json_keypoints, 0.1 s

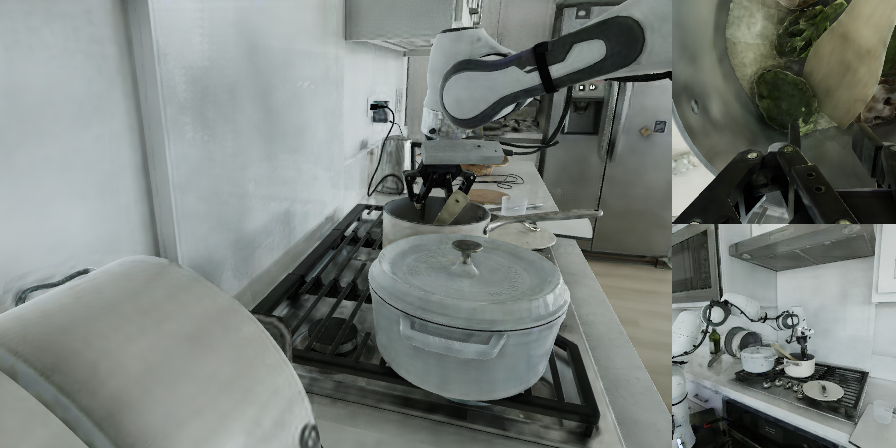R 711 -75 135, 13 -13 -98, 72 70 0, 41. Camera 286 701 400, 63 -71 -32, -75 -66 0
{"arm": {"points": [694.9, -58.9, 252.9, 688.7, -95.9, 134.9, 732.4, -53.3, 135.0]}}

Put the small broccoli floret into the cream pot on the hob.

{"arm": {"points": [684.8, -51.7, 329.8, 662.9, -102.4, 211.8, 735.4, -31.6, 211.5]}}
